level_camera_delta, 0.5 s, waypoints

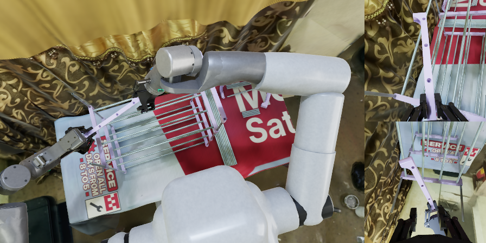R -126 677 226, -47 88 -3, 36 16 -92, 32. L -291 782 159, 47 65 60, 58 28 -76, 13. Camera 1231, 0 97 24, 100 0 0

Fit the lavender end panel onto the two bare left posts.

R491576501516492482499 L577506540492519498487
